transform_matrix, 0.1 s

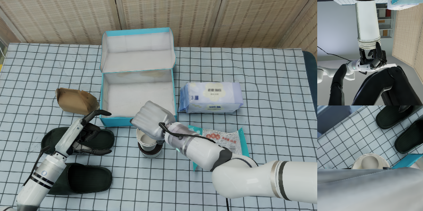R 405 2 217, -23 22 -95, 62 79 3, 63, tips -23 84 128, -37 135 142, -31 78 85, -43 79 67, -60 77 59. L 402 119 233, 4 -100 5, 100 4 5, 96, tips 15 72 140, 25 154 146, 30 81 88, 41 81 70, 55 84 57. Camera 221 -28 870, 38 0 -92, -2 -100 -1
right matrix: -0.752 0.618 -0.231 0.405 0.577 0.786 0.222 0.002 0.319 0.033 -0.947 0.217; gripper: 0.063; thumb: -0.023 0.084 0.128; index: -0.037 0.135 0.142; middle: -0.031 0.078 0.085; ring: -0.043 0.079 0.067; little: -0.060 0.077 0.059
left matrix: 0.053 0.998 0.035 0.402 -0.052 0.038 -0.998 0.119 -0.997 0.051 0.054 0.233; gripper: 0.096; thumb: 0.015 0.072 0.140; index: 0.025 0.154 0.146; middle: 0.030 0.081 0.088; ring: 0.041 0.081 0.070; little: 0.055 0.084 0.057

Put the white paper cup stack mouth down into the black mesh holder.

right matrix: -0.693 0.668 -0.272 0.402 0.576 0.739 0.349 -0.003 0.434 0.085 -0.897 0.223; gripper: 0.059; index: -0.037 0.136 0.142
